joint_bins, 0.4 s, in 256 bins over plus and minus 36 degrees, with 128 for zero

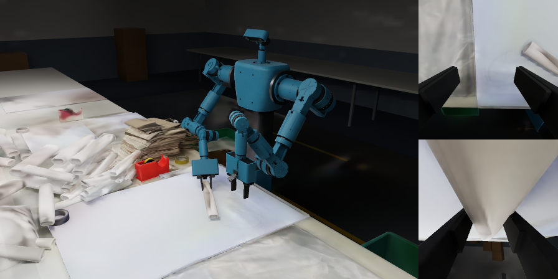R joints 127 -84 6 94 24 -59 23, 360 9 30, 25 52 -82, -90 43 0, 37. L joints -123 -89 105 -109 -14 141 -24, 464 414 221, -1 0 -100, 1 -100 0, 72. Camera 1339 1476 951, -53 -78 -34, -83 56 0

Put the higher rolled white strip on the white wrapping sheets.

127 128 128 128 126 128 129 118 128 128 128 128 128 128 128 255
